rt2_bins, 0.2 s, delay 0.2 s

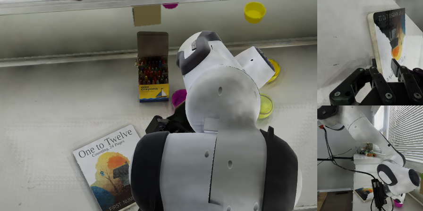R 528 -4 27, -19 73 -65, -3 66 75, 36. Camera 8 50 1149, 49 -7 -87, -14 -99 0

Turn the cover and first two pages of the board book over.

0 126 133 130 128 128 126 151
